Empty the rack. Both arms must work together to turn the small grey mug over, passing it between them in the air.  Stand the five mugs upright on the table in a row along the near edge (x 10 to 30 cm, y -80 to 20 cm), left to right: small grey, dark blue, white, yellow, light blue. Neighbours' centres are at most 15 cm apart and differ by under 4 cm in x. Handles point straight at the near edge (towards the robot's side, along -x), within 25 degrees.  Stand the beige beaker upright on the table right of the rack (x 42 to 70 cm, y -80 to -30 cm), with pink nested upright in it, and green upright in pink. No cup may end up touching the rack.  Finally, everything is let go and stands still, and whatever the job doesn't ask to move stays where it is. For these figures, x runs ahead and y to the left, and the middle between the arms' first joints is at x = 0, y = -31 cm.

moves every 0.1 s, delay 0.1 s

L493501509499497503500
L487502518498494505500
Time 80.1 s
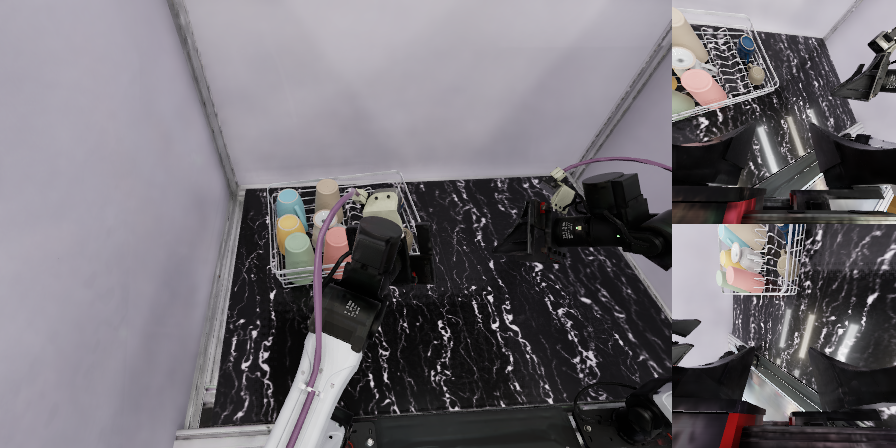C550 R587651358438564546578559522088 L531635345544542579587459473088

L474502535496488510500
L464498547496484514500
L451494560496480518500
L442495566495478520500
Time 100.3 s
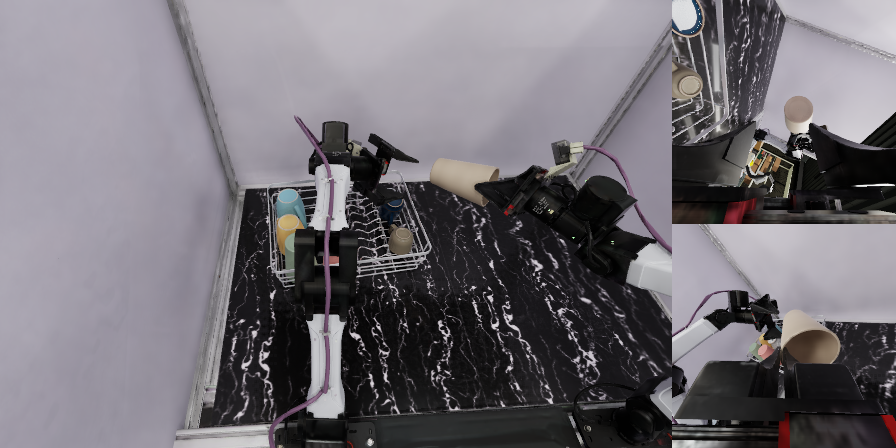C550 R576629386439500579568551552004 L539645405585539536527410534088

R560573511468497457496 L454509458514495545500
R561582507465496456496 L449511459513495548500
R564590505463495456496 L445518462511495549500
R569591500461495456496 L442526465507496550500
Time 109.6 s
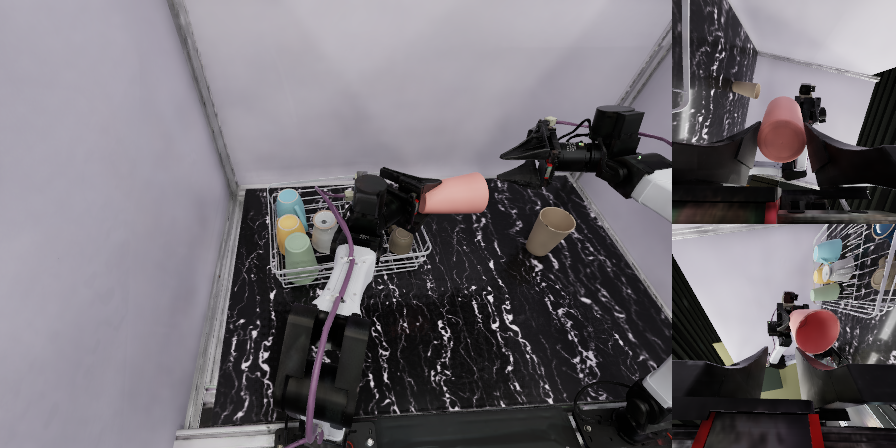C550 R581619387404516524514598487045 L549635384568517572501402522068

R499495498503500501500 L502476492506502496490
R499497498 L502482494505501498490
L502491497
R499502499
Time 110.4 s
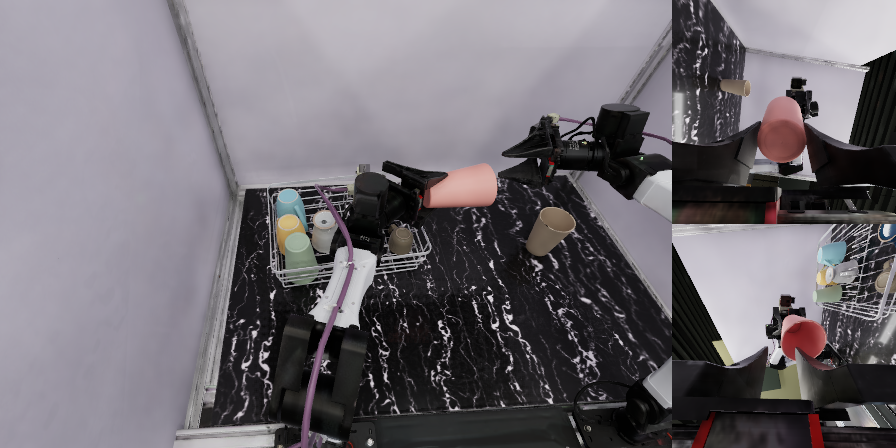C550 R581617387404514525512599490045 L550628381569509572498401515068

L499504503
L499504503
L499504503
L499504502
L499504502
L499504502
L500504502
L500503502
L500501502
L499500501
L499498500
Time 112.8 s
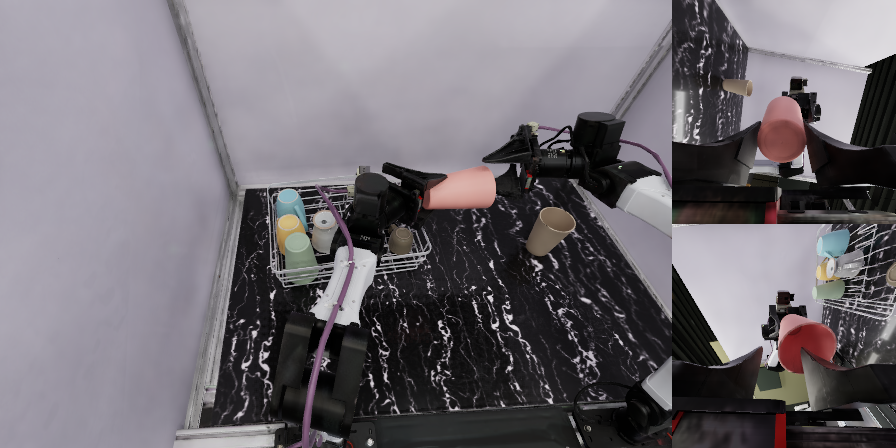C550 R571620384404516523513598489062 L550629382569511571498401517068

R499498502 L500498500
R499498502 L500498500
R499498502 L500498500
R499498501
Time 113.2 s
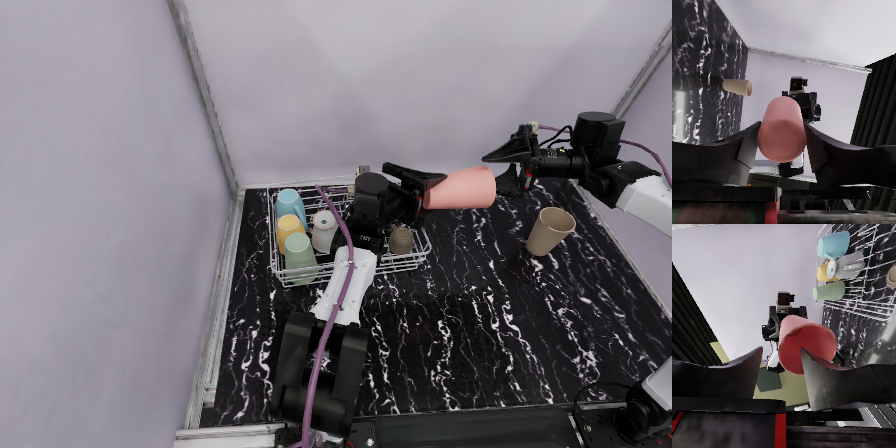C550 R571620384404515524513599489062 L550629382569511571498401516068

hold
hold
hold
hold
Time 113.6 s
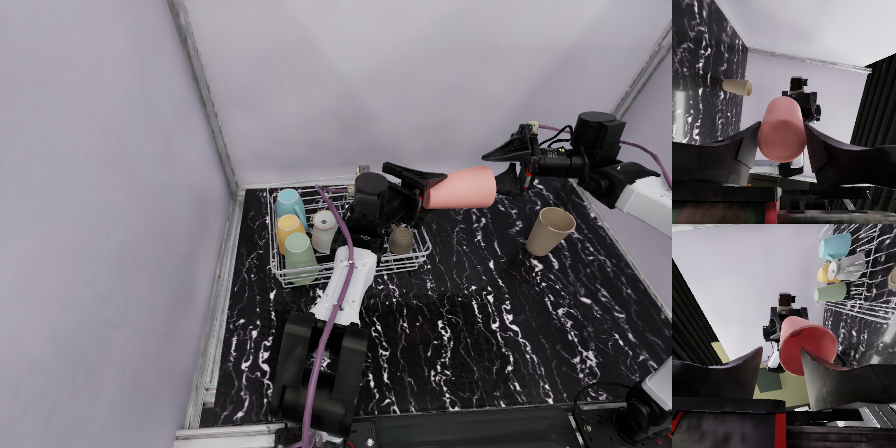C550 R571620384404514524512599489062 L550629382569511571498401516068

hold
hold
R500500500500500500460
R501500500500500500460
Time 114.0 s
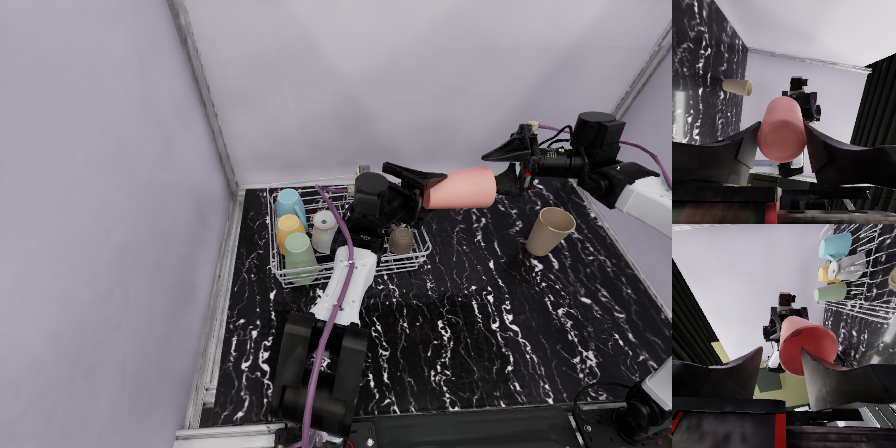C550 R571620384404514524512599489054 L550629382569511571498401516068

R500500500500500500460
R500500500500500500475
R500500500500500500479
R501500500500500500492
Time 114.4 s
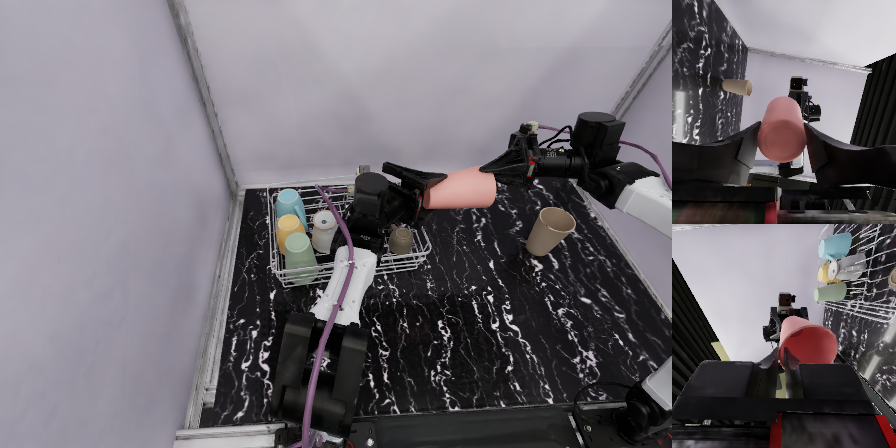C550 R571620384404514524512599490006 L550629382569511571498401517068

R501501500499500500495
R501501500499500500495
R500501500499500500495
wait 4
L500499500500500500520
L500499500500500500520
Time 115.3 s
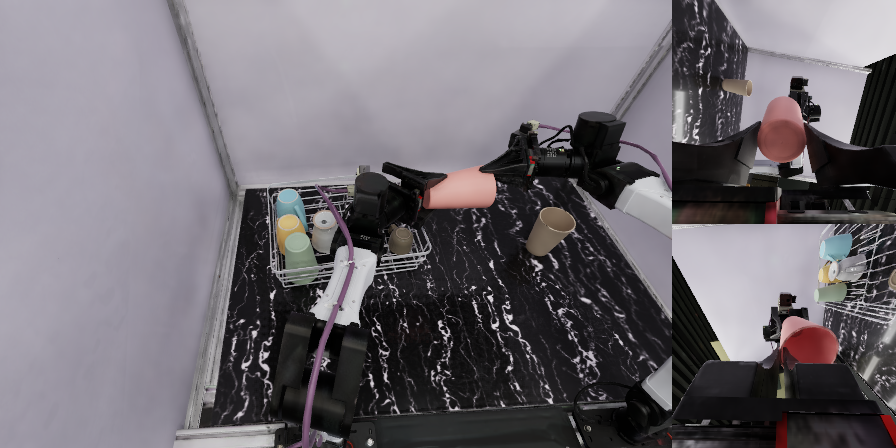C550 R571620384404514524512599490006 L550629382569511571498401517068

L500499500500500500520
hold
R500498500 L500503499
L500503499
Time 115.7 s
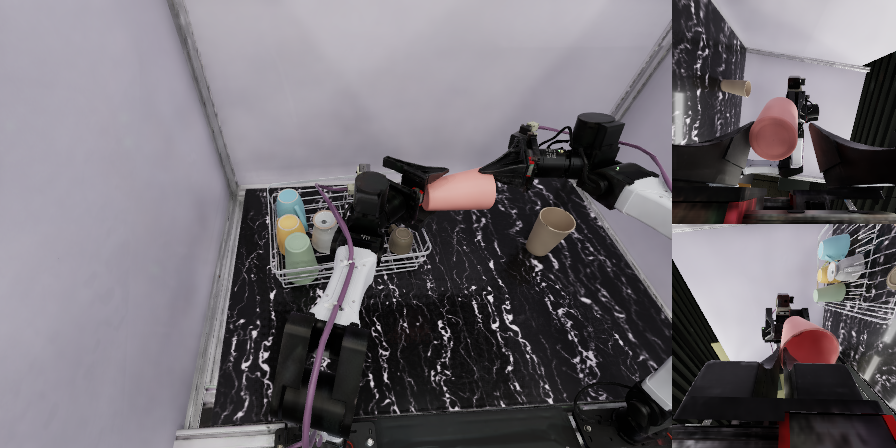C550 R571620385404515525512599489004 L550628382569509572498401515088

L500503499
R511498502 L489503497
R521499504501500499496 L478503495
R526504504504503491496 L468509494499499506500
R529508504508506484496 L459516493499497513500
R535511504513509474496 L454527491499495524500
R540513503516511467496 L450536489499493533500
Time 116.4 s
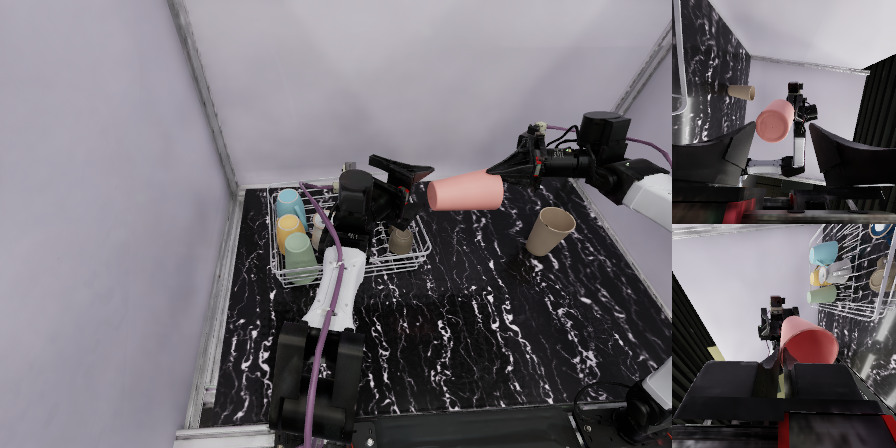C550 R577624387407524529522597489005 L539628382564513576505401512088

R548511502518511462496 L449544488497493539500
R554510501519511458496 L445548490496492543500
R559511501518510456496 L440548490494492545500
R561512501516509455496 L437548489493492546500
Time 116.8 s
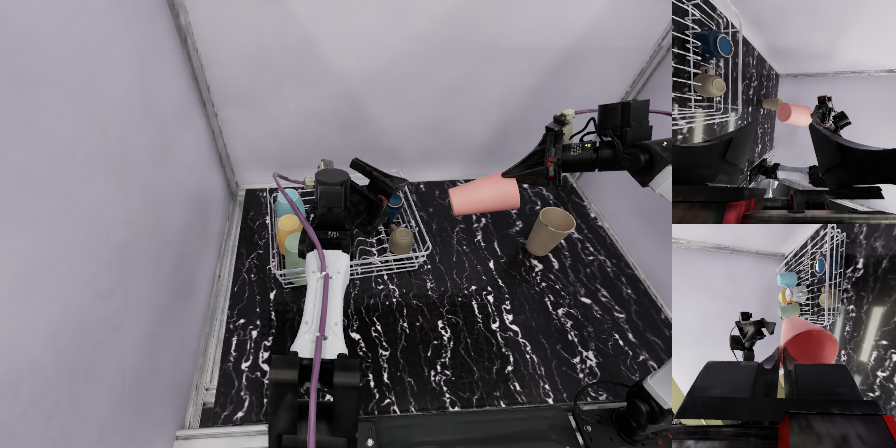C550 R589627389424548544553585498005 L524636381549532581539409512088

R563512502514508454496 L434546487492492546500
R566510504512508453496 L433543486492492546500
R568511508510507453496 L431541485491493547500
R570515512508507452496 L430537485490493547500
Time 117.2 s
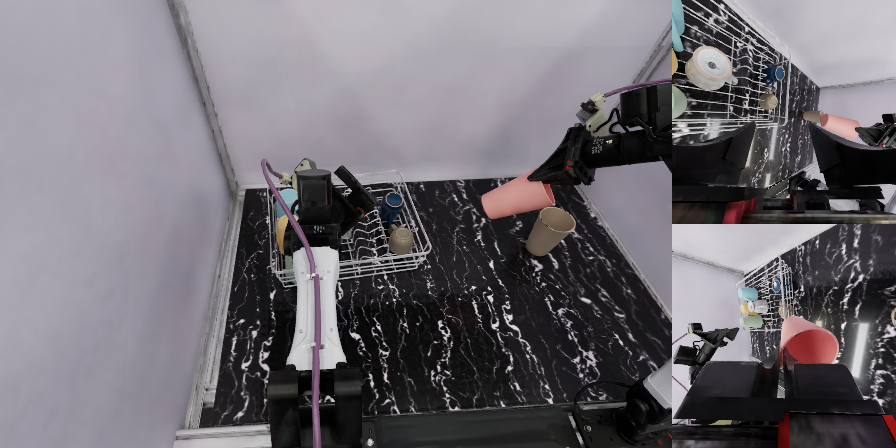C550 R603627389448565555579561503005 L508644380528548583568429519088

R569525518504506453496 L431537487490494545500
R569532521501506453496 L432537488489494543500
R563536523499506458496 L439541491489495539500
R558535525498505462496 L446548493487495535500
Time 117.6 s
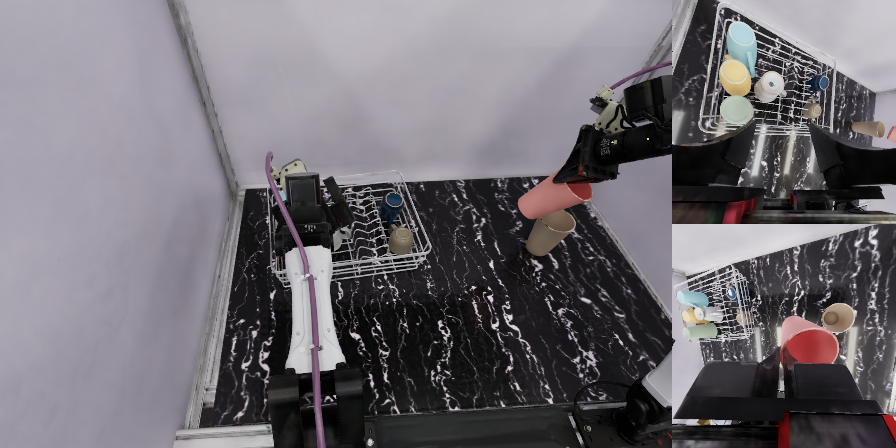C550 R621634393483578560598521500005 L488650378497557582591467526088

R548531523498504469496 L458554496487496527500
R540532522497503474496 L466555499487496522500
R529525517498502482496 L477542499491497514500
R520515515500502488496 L484528498494497509500
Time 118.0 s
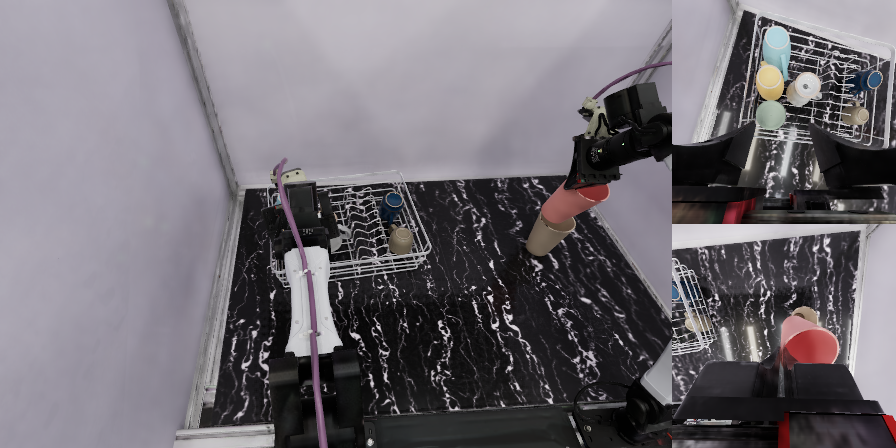C550 R630642396503582557600497498005 L479662378482562576595491530088

R515506512502502493496 L491518497496498504500
R512502512503501495496 L494516497496498502500
R510502511502501495496 L495517495496498501500
R510503510502501495496 L496518495495498500500
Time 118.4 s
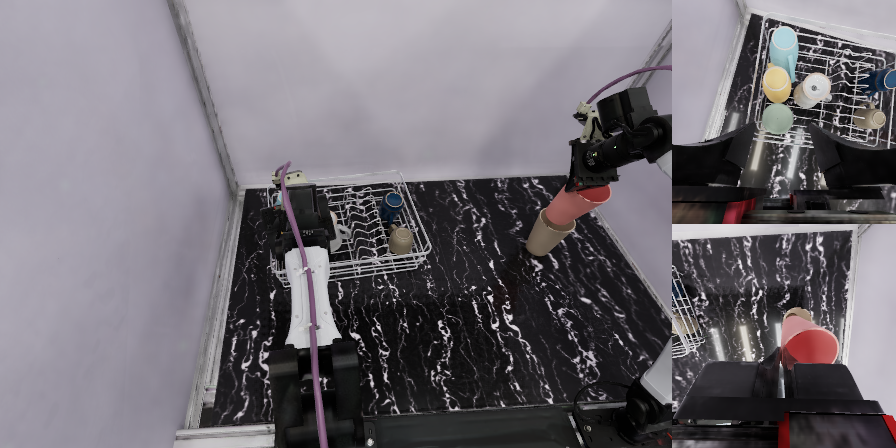C550 R632643397506582557600494498005 L477662379479561577595495530088

R508503508501501496496 L497517495495498500500
R505503506 L498514496496499500500
R503503504 L499509497
R501502501 L499504498
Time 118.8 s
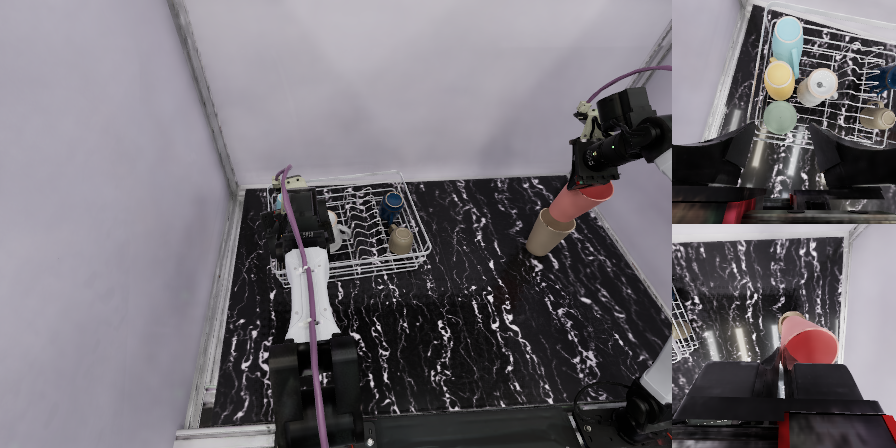C550 R634644399509581558600491497005 L476666377478564574595496532088

hold
hold
hold
hold
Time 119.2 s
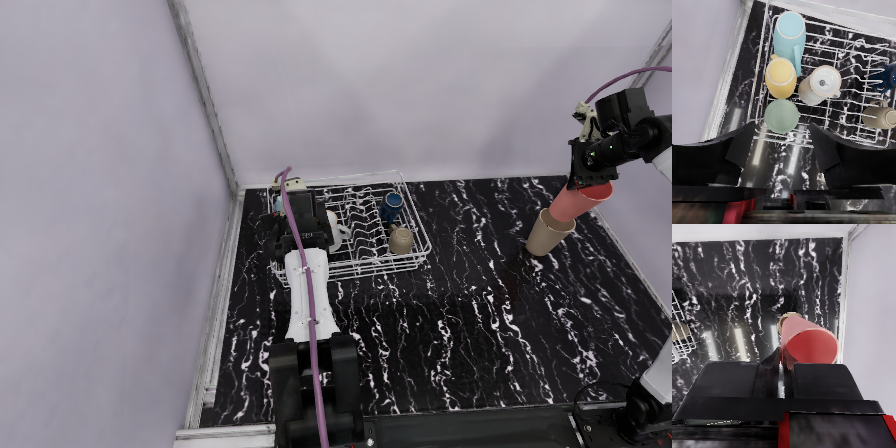C550 R634644399509581558599490497005 L476666377478564574595496532088

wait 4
R499498499
R499498499
R499498499
R499498499
R499498499
R499498499
R499498499
R499500499499498500496 L500501501
R499503499497496500496 L499504503
R499508501495495499496 L498508504
R499514502492493499496 L497511506
R499526507489494499496 L497514507
R499537510487495500496 L497517507
R499545511485497500496 L498520506
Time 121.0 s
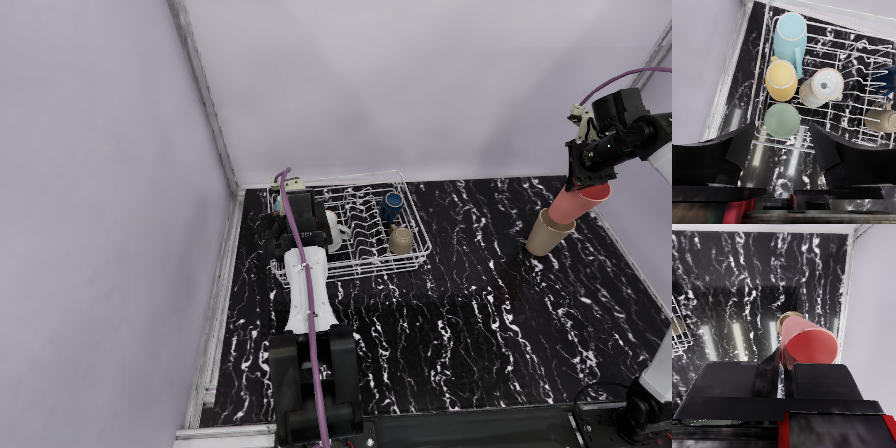C550 R634647401508584554599490501005 L475668379477563574595497532088

R498547510484497500496 L497520506
R498542507488498501496 L498518506
R498538504492498501496 L498516507
R498533500495498501496 L499514506
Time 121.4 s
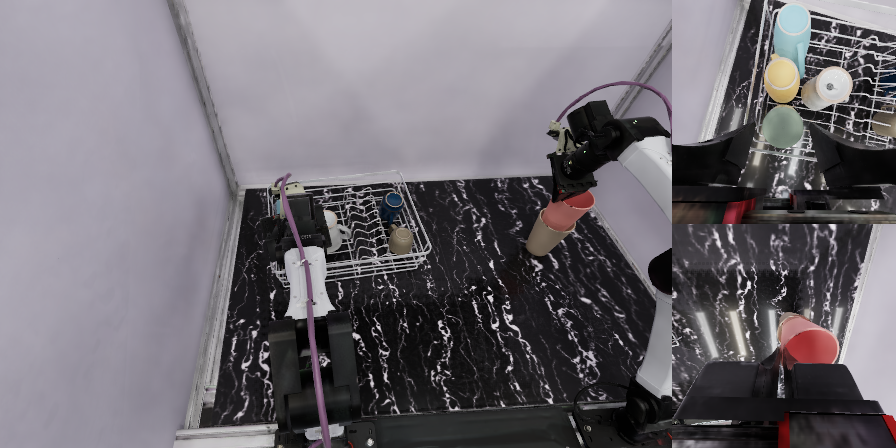C550 R634661404508590543599489503005 L474673381477564573595497532088

R499532500498498501496 L499514505
R498525502 L499513504
R498518503 L499512503
R499506503503499501496 L500511502
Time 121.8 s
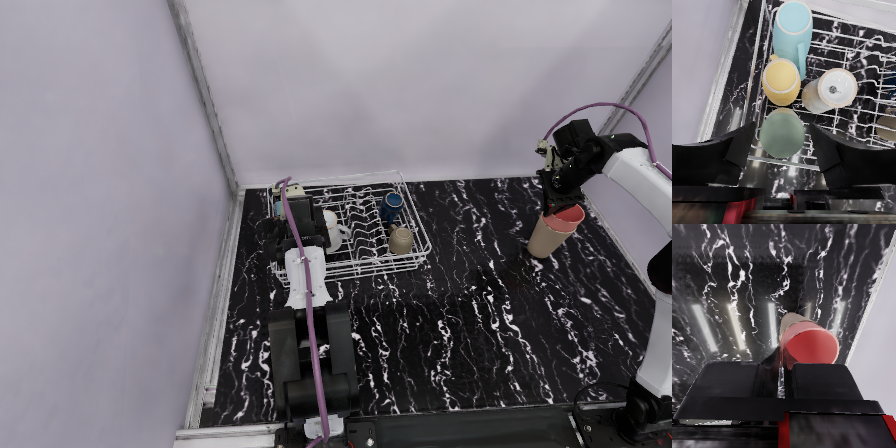C550 R634673403508592537599489504005 L474676383477564574595497532088

R499505503503499501496 L500510501
R499505503 L500508500
R499505503 L501507499
R499505504 L501507498
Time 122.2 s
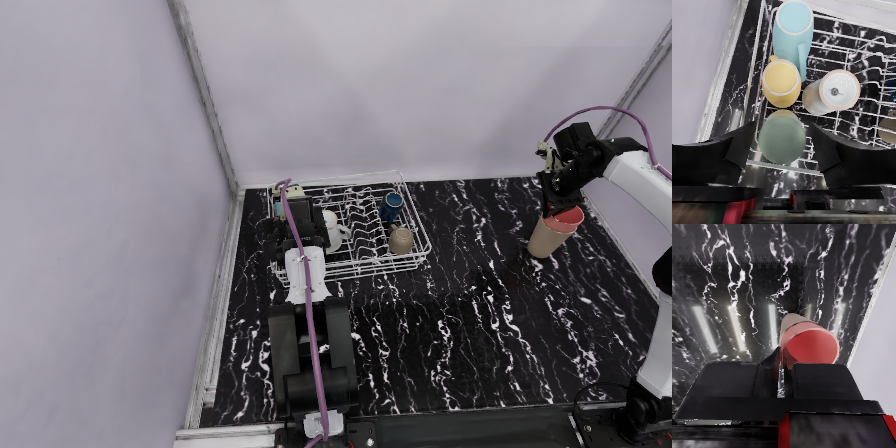C550 R634673403508592539599490504005 L474677384477563574595497532088

R499505504 L501506498
R499505504 L501507497
R499504503 L501506497
R499504503 L501503499
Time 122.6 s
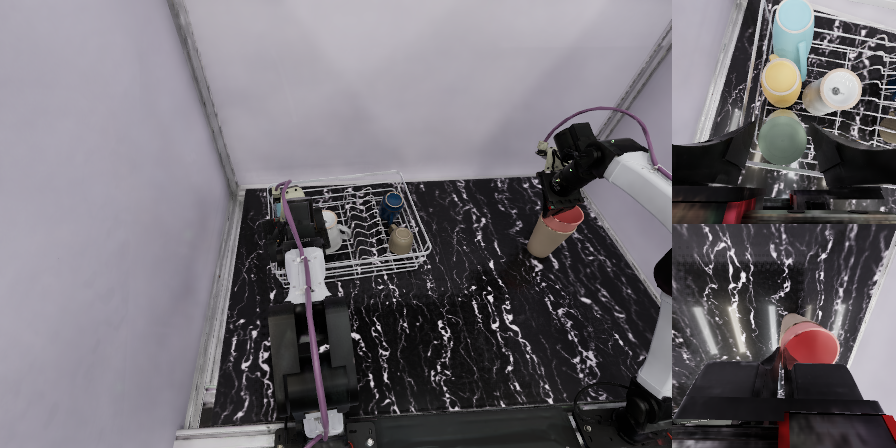C550 R634673403508591540599490504005 L474679384477563574595497532088

R499504503
R500504501
R500504500
R500504500
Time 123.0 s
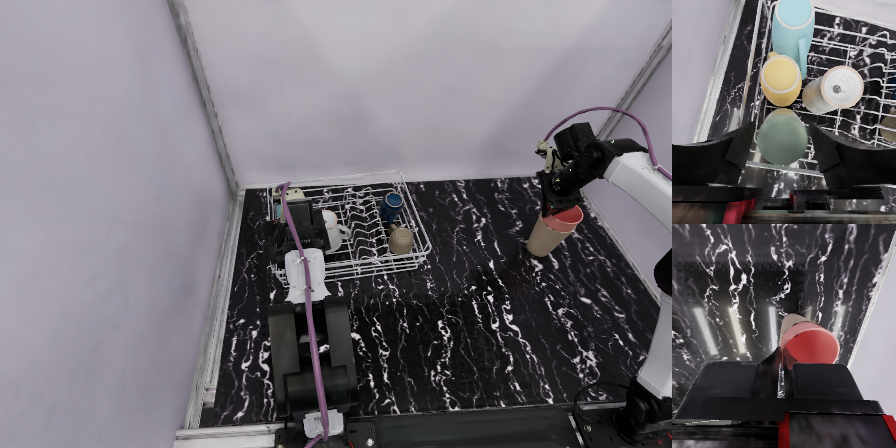C550 R634673404507591541599490505005 L474679383477564574595496532088

R500504500499500500540 L500500500500500500460
R500504500499500500540 L500500500500500500460
R500504499499500500537 L500500500500500500460
R500503497498500500505 L500500500500499500460
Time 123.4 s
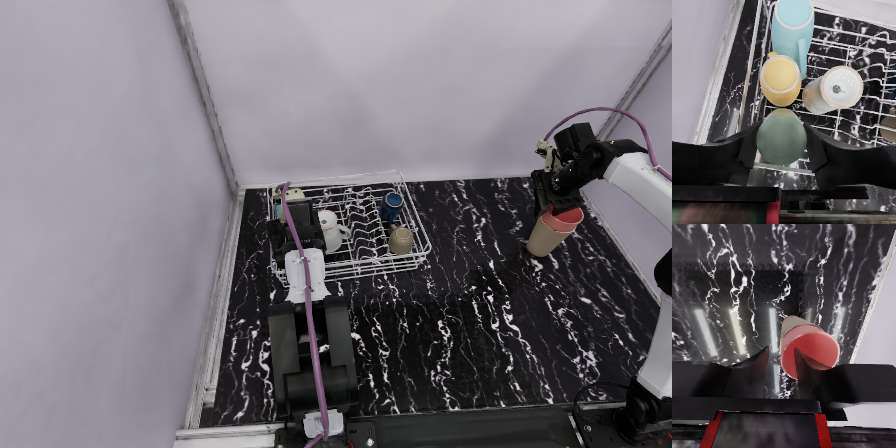C550 R634673405507591542599490505042 L474679383478564574595496532068

R500503496 L500500500500500500460
R500502496 L500500500500499500460
R500502496
R500502496
R499491496 L500488500
R497481496498500501500 L500477500
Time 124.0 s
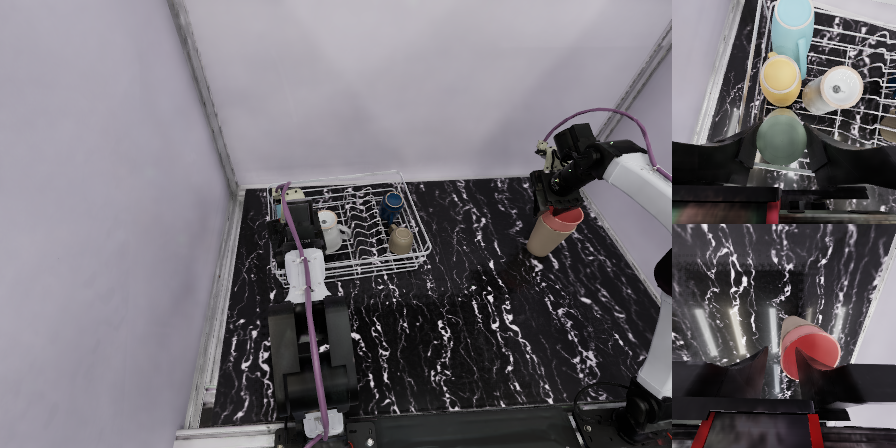C550 R634674404507591541599490505045 L474679383478564574595496532068

R500461500499500498500 L499455499
R503442504501500496500 L499434499
R486445495501500507500 L506413501504500495490
R469459479498501519500 L513400502508499490490
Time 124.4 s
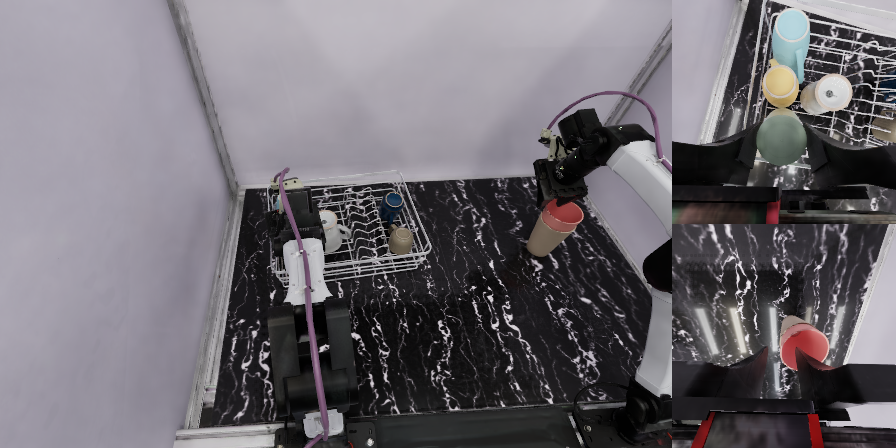C550 R633660409506589545599491505045 L474668385478565573595497532068

R453477464493501530500 L528399500511498480490
R440478464493502538500 L542403497512497471490
R434466468496504542500 L558428490511498462490
R430455472499504545500 L568450486509499457490
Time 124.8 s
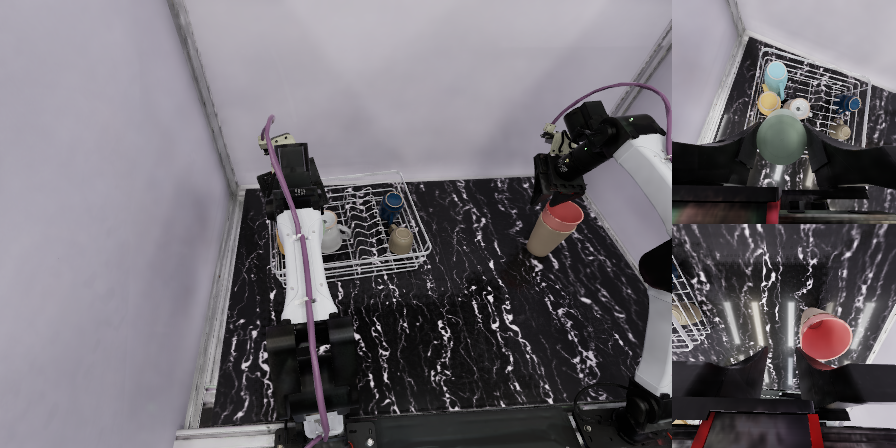C550 R622661400483593533598517502045 L479640389486557581591475533068

R428447478501504547500 L578471483510502453490
R427446481501504548500 L581479485511503452490
R427443485500503548500 L579485486514503452490
R427441486499502548500 L577480491517502452490
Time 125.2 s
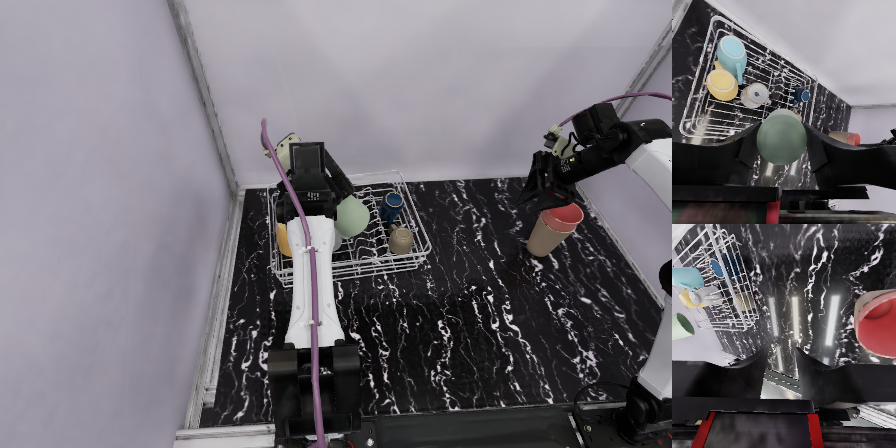C550 R608654394454583531587550495045 L497639385507555583576444531068

R429436488498500548500 L574474495521502451490
R432432487498499548500 L572468496523502451490
R437428487497497547500 L565464495522501451490
R442425486497495545500 L561461494520501451490
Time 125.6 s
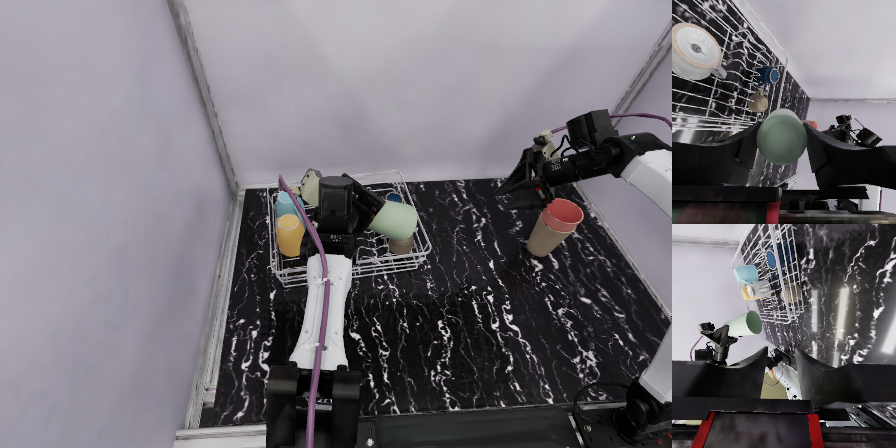C550 R588645390424558528556581484045 L521646381529539588543413525068

R452425487498494540500 L550459493517501455490
R461427487499493536500 L541458493514500458490
R466441485502494526500 L529459494511499465490
R467453483504496518500 L521463495509499470490
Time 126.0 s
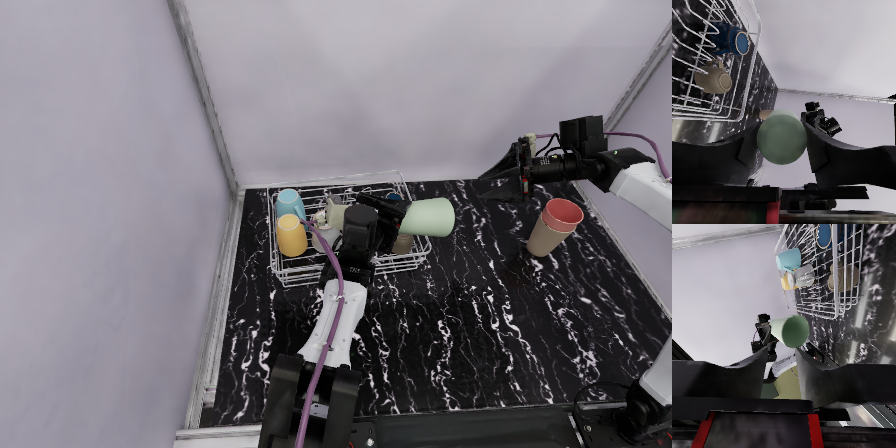C550 R576635390410536524532592478045 L535645379540523589513403519068

R475462483506496511500 L512469497507498479490
R483466485507497508500 L505475499506498486490
R493469489507498506500 L502480500505498492490
R499472492507499505500 L501484500505498495490
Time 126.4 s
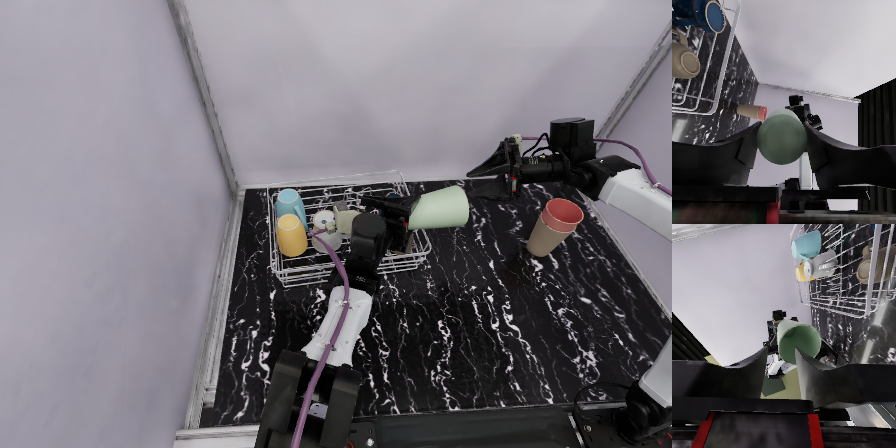C550 R569631388406529521524594478045 L539640378543512590495401516068

R500474491506499504500 L501488500504499496490
R500474491506499504500 L501489499504499497490
R500477491506499504500 L501490499503500497490
R500483493505499503500 L501493499
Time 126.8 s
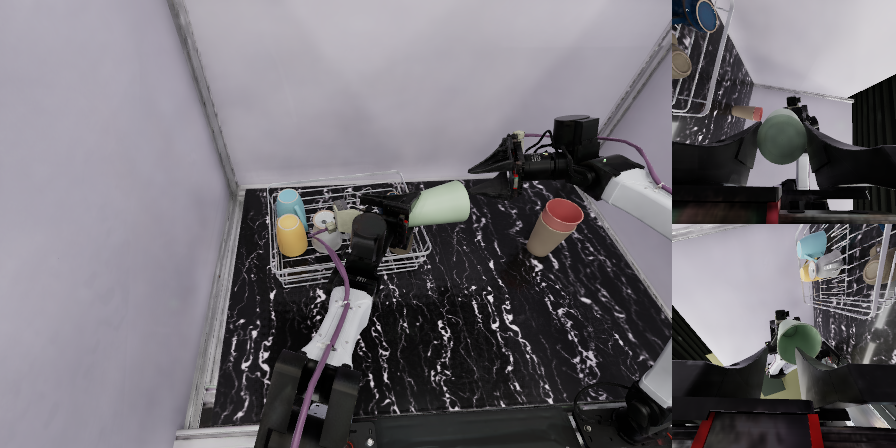C550 R569626387406525522521596481045 L539638379542509590492401513068

R499493496 L501495499
R498503500 L500497499
R498508502
R498509502
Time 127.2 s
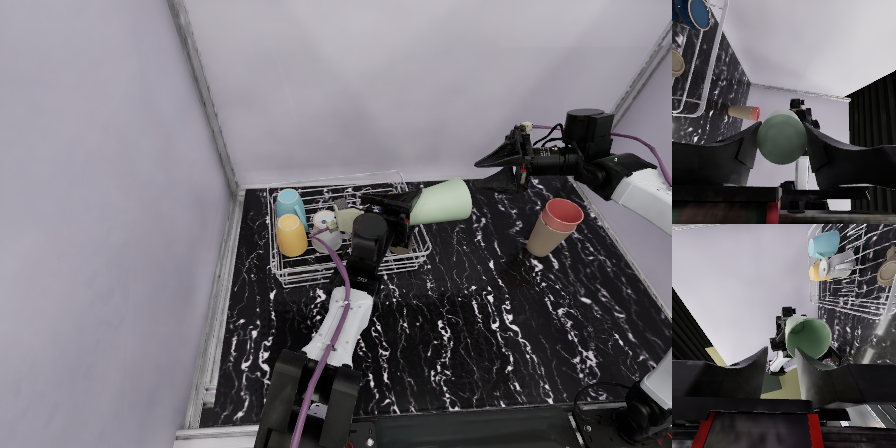C550 R569622385405522522519597485045 L539637378542507590490401512068

R499508503
R499508503
R500507503
R499507503
R499506503
R499506502
R500504502
hold
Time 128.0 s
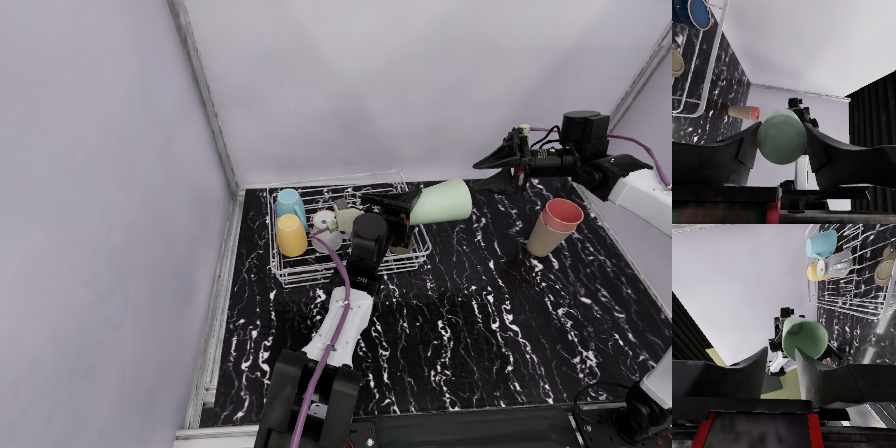C550 R569624386405523522520597484045 L539637378542507591490401512068

hold
hold
hold
hold
R495500498500500499518
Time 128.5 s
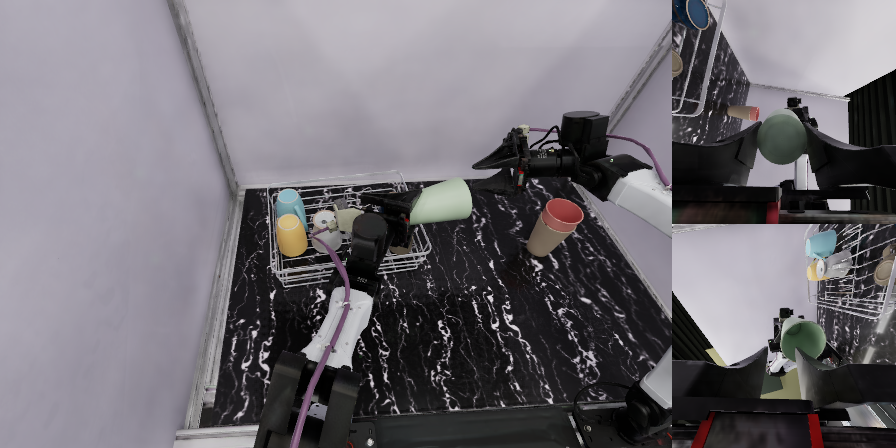C550 R569624386405523522520597484045 L539636378542507591490401512068

R491500496500500499518
R484501494500500499513
R479501493
R479501494
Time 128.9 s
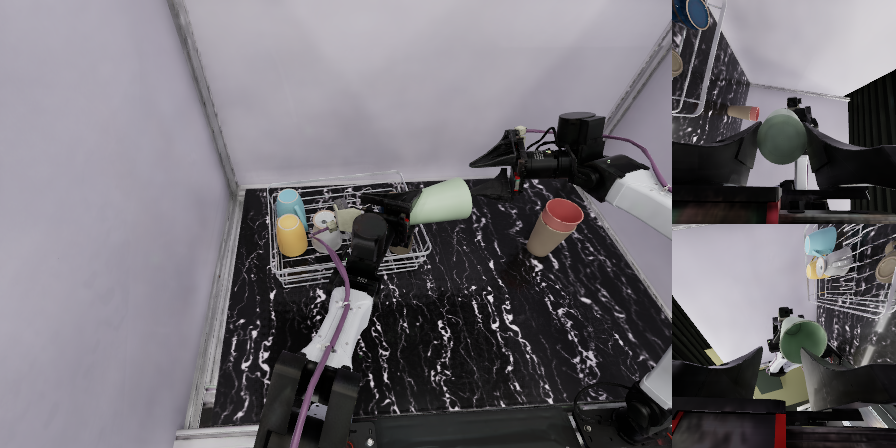C550 R566625384405524521521596483062 L539636378542507591490401512068

R481502497
R486501501501503501500
R489500503502503501500
R493499504502503501500
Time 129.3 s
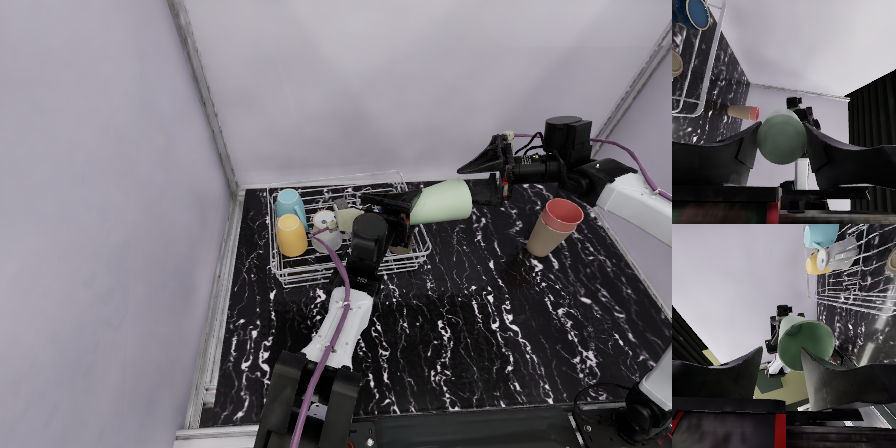C550 R561626382405525520522596482062 L539636378542507591490401512068

R496497504502502501500
R498497504502502501500
R499497504
R499497504
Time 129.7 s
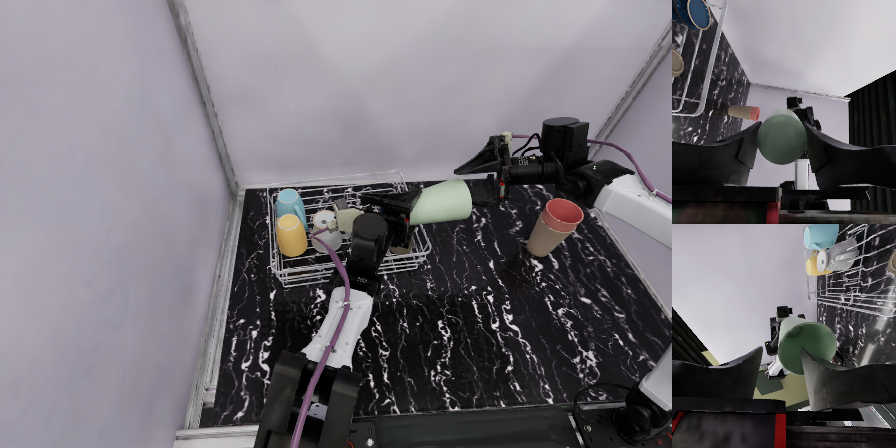C550 R559626382405525521522596482062 L539637378542507590490401512068

R499497504
R499497503
R499498502
hold
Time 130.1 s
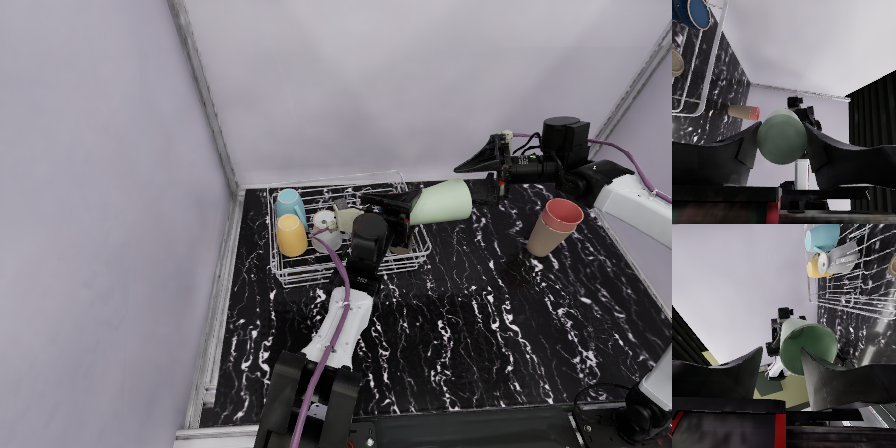C550 R559626382406524522521596483062 L539637378542507590490401512068

hold
hold
hold
hold
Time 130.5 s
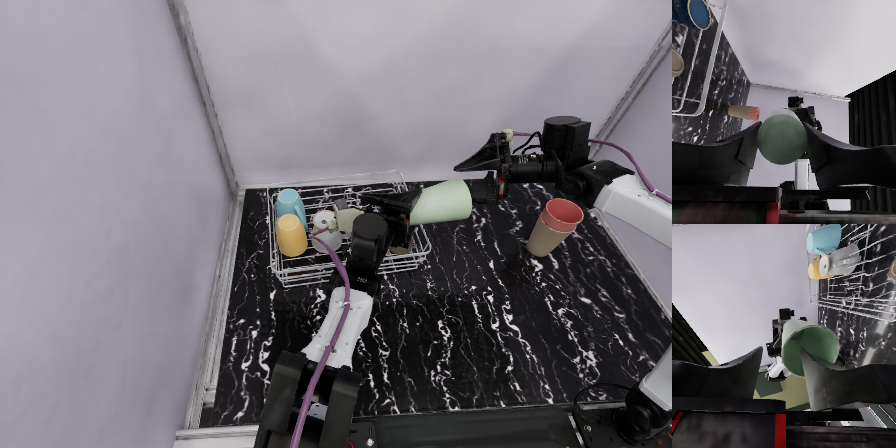C550 R559626383405524522521597484062 L539637378542507590490401512068

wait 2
R500500500500500500460
R500501500500500500460
R500501500500500500460
R500500500500500500475
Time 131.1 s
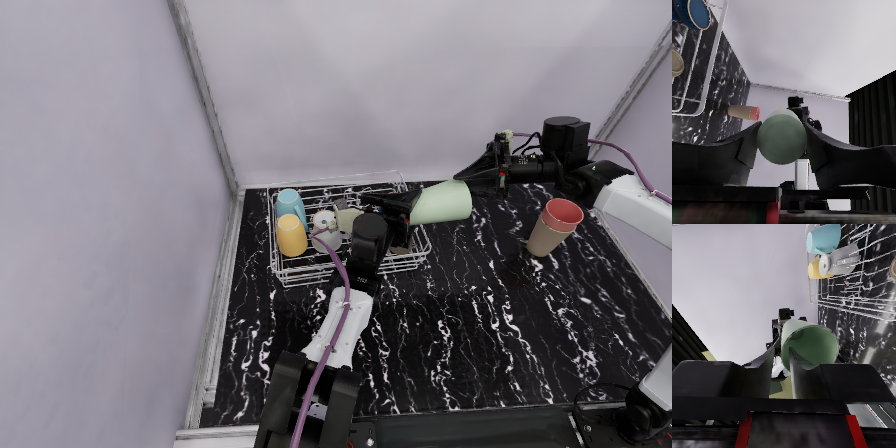C550 R559626383406524522521596484023 L539637378542507590490401512068

R500499500500500500479
R500499500500500500492
R500499500500500500495
R500499500500500500495
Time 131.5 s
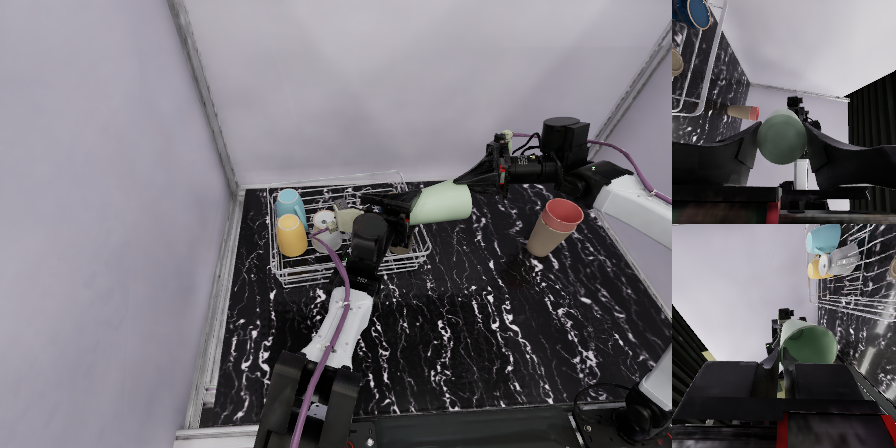C550 R559626383406524522521597484005 L539637378542507591490401513068

R500499500500500500495
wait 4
L500501500500500501521
L500501500500500501521
L501500500500500501520
hold
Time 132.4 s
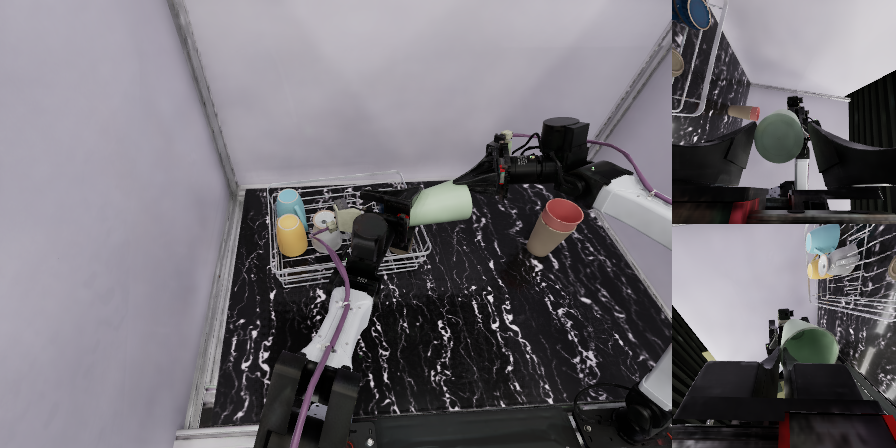C550 R559626383406524522521596483004 L539637378542507590490401512086

R501497499
R501497499
R501497499
R511497502 L489500497
R521496504 L477501494
R529498504506502492496 L471509499496496507500
R536498503511505485496 L469519505492493514500
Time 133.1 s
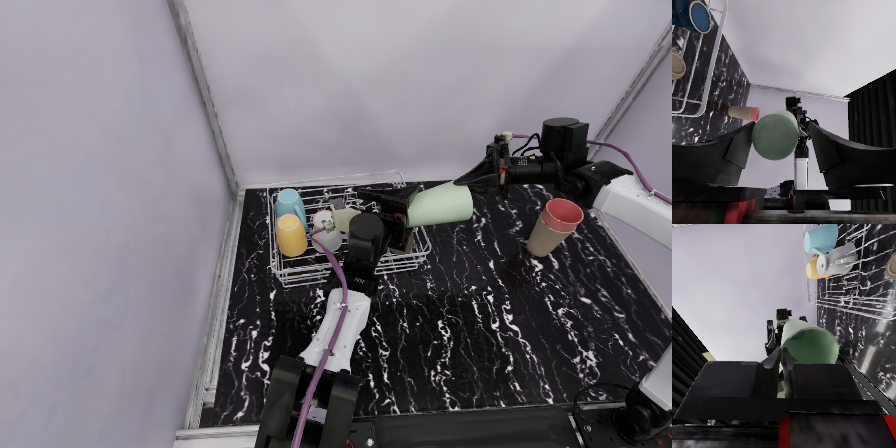C550 R561627383406525522521596482005 L535636378541507591491401512087

R545497501517507475496 L474531513486490524500
R553495499521508469496 L472535520482487531500
R562492497523508464496 L467534525481484536500
R569491496524508462496 L462542527478482540500
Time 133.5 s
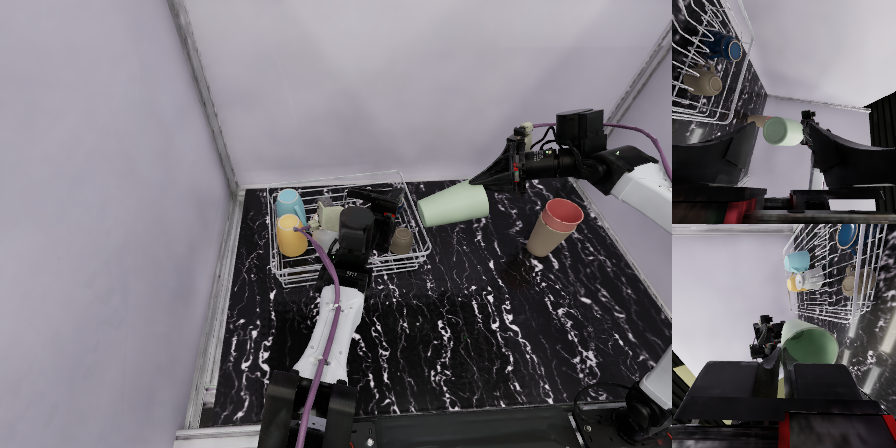C550 R573629387416543533543590492004 L527640382528524593512403521087

R572492495523507459496 L459550523475481542500
R574495495521507458496 L456552519473481543500
R575496496519506456496 L454548516473481543500
R577496497518506455496 L455543513474482543500
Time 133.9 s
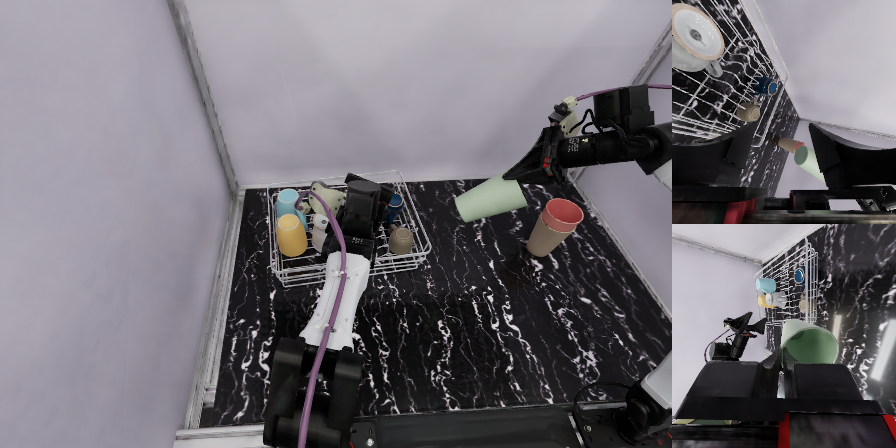C550 R591626388438561549572569505004 L517651390499548588539419544087

R580496500516506454496 L453541511474482543500
R582497504514505454496 L452539509474482543500
R581504510511505455496 L451537509474482543500
R579512516508505455496 L452535509475483542500
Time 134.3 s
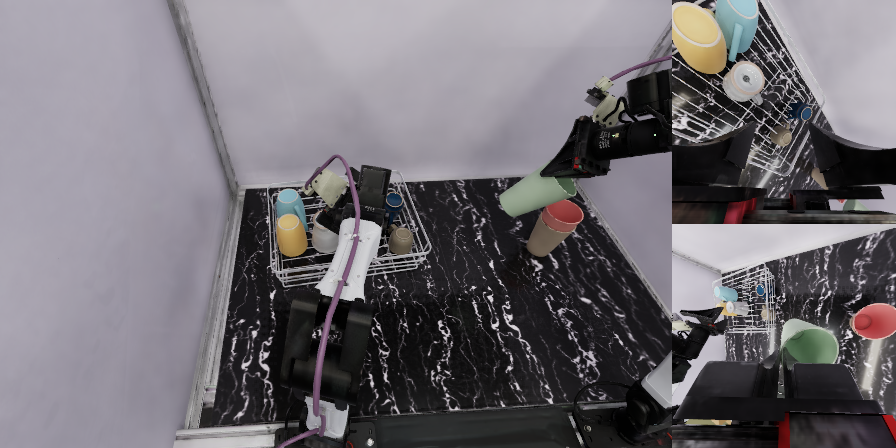C550 R611622389466570563593536510004 L506661396467559573556449566087

R571526522502505459496 L456532508477484539500
R563532525499504463496 L460529507479486535500
R551531524498503470496 L467524506483488530500
R542528521498502476496 L472520506487490526500
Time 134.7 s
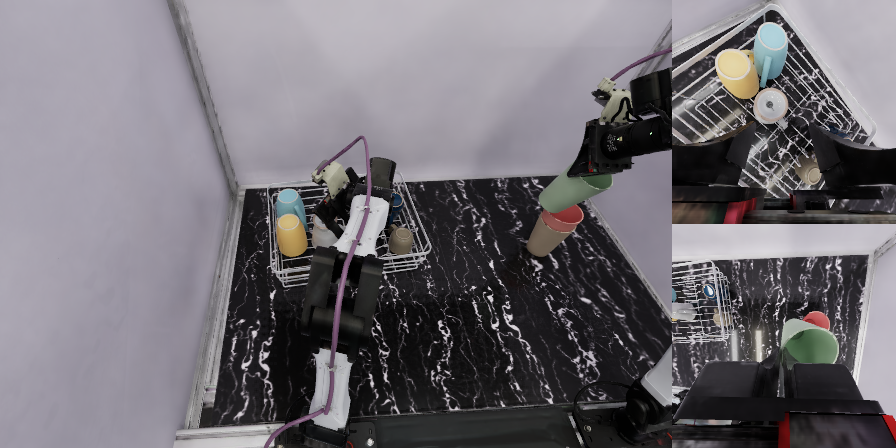C550 R627630394493577564600503508004 L497670402441557557558481579087

R529518515500502484496 L479512501491492519500
R520509512502501490496 L485505497494494513500
R514502510503502493496 L490499495496496509500
R512500508503502495496 L492497496498497507500
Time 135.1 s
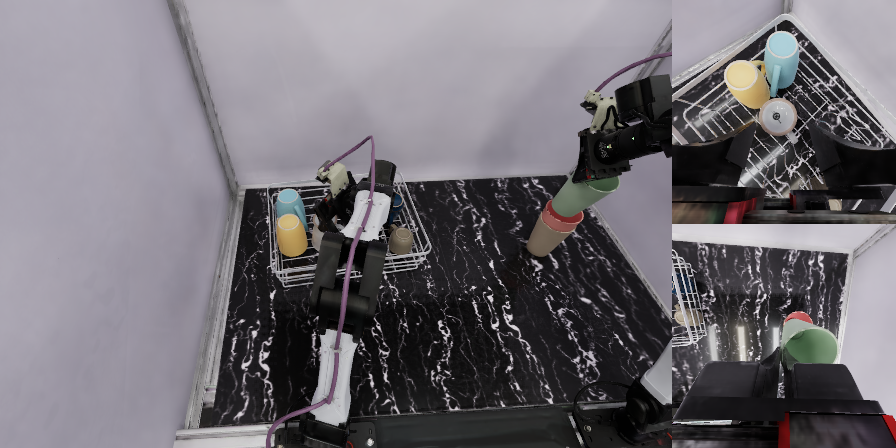C550 R631635396500579562599493508004 L494674403433554551556493582087

R511499507502502496496 L494498497498497506500
R510499506502502496496 L494499497498497505500
R509500505502502497496 L496500497498498504500
R507500504 L498502498498498503500
